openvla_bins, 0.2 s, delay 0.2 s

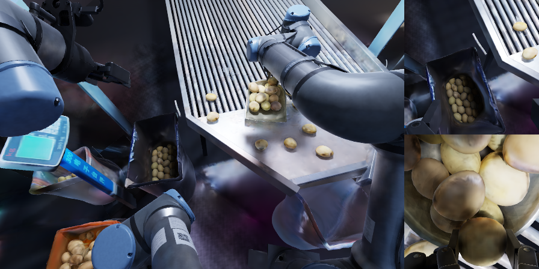R 341 -258 894, 7 48 87, -70 -60 38, 47. L -229 -132 480, 16 3 99, 98 10 -16, 87. Camera 755, -7 -49 -87

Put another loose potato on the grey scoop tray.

128 128 128 128 128 128 36 128 128 128 128 128 128 255
